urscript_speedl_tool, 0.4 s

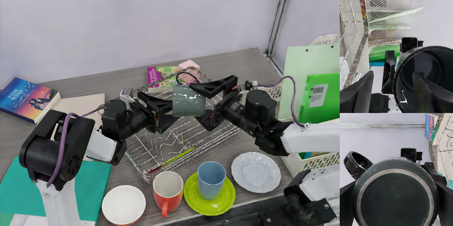R 72 649 683, -68 3 73, 3 100 -1, 88. L 15 695 684, 75 1 66, -1 -100 3, 47. Camera 890, 0 72 69, 100 0 0

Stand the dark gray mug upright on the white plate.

speedl(in_tool([0.000, 0.000, 0.000, 0.00, 0.00, 0.00]), a=5) # right
rq_move(129) # right
speedl(in_tool([0.001, -0.001, 0.001, 0.00, 0.00, 0.00]), a=5) # left
rq_move(124) # left
